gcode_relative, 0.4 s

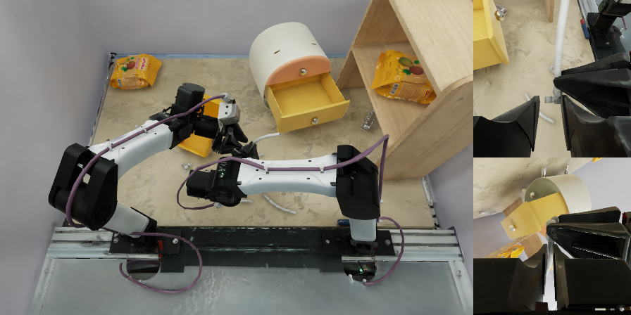R 217 5 187, 81 -16 -57, 45 79 41, 7. L 238 20 175, -9 -95 -29, -99 7 8, 32. Camera -168 31 879, 46 1 -89, 1 -100 -1

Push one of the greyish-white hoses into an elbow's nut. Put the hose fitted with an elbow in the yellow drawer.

T1 G91 G1 X1.3 Y-16.3 Z14.1 A1.0 B3.4 C-0.7 S0.0
T2 G91 G1 X1.1 Y17.0 Z-14.7 A3.0 B0.9 C4.0 S33.3
